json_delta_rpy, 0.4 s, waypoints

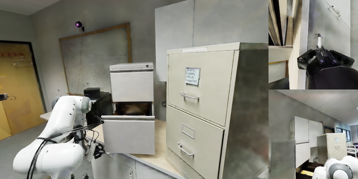R 513 266 -82, 77 -40 -50, -55 -1 -84, 12. Camera -185 -549 738, 81 53 -24, 54 -84 -5

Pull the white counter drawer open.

{"arm": {"position": {"x": -45.6, "y": 2.2, "z": -1.5}, "rotation": {"roll": 0.1, "pitch": 0.1, "yaw": 0.0}, "grip": 0.00}}
